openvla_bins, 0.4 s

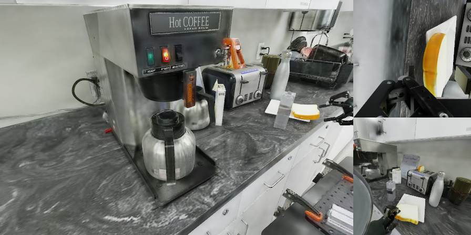R 638 -19 764, -61 22 76, -42 -90 -8, 60. Camera 418, -3 -88 -48

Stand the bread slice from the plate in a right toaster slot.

114 126 139 128 128 128 174
